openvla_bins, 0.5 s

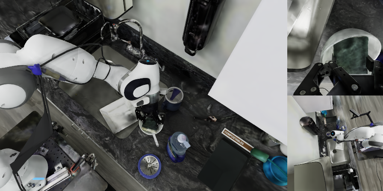R 36 149 954, 6 81 59, 94 15 -31, 64. Camera 955, -2 -47 -88

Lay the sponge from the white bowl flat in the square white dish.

127 111 116 128 128 128 68
